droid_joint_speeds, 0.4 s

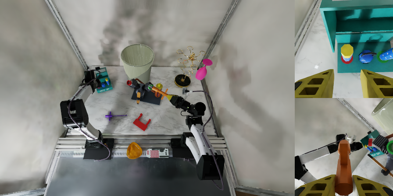R joints 1 42 19 40 -60 64, 224 -156 307, 48 87 14, 62 -22 -75, 17. L joints 9 94 64 -16 -9 -7, 442 388 144, 66 24 -71, 32 -95 -2, 30. Camera -172 -11 952, 51 -2 -86, 0 -100 2

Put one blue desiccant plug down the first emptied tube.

[0.00, 0.00, 0.00, 0.00, 0.00, 0.00, 1.00, 0.03, 0.23, 0.05, 0.19, 0.03, -0.02, 0.68]
